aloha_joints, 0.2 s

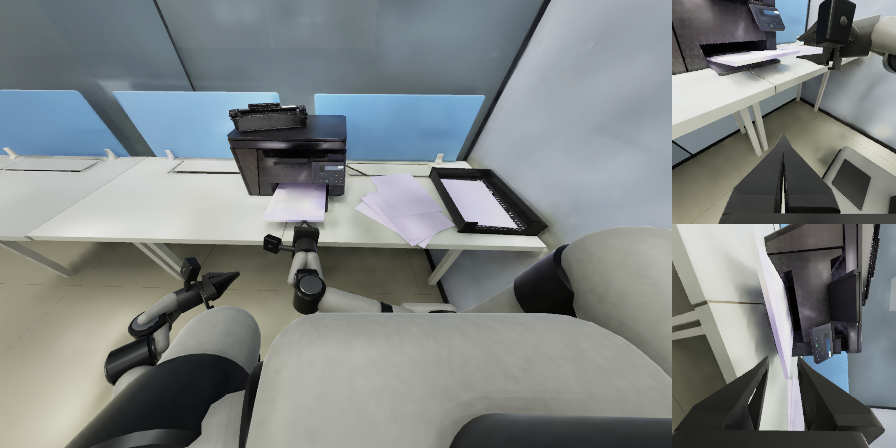R joints -3 1 -74 -100 -72 67 -1, 470 161 71, 96 19 -20, 24 -22 95, 34. L joints 47 23 54 -123 29 3 -82, 336 350 11, 69 -67 -26, -69 -72 1, 0. Torso joints 522. Base. Camera 61 60 503, 70 0 -71, 0 -100 0
[0.818, 0.402, 0.951, -2.144, 0.499, 0.059, -1.436, 0.00, -0.051, 0.015, -1.290, -1.750, -1.252, 1.165, -0.025, 0.38, 0.522, 0.000, 0.000, 0.000]

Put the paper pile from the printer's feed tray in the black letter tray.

[0.818, 0.402, 0.951, -2.144, 0.499, 0.058, -1.436, 0.00, -0.078, -0.022, -1.316, -1.664, -1.307, 1.182, -0.049, 0.39, 0.522, 0.000, 0.000, 0.000]
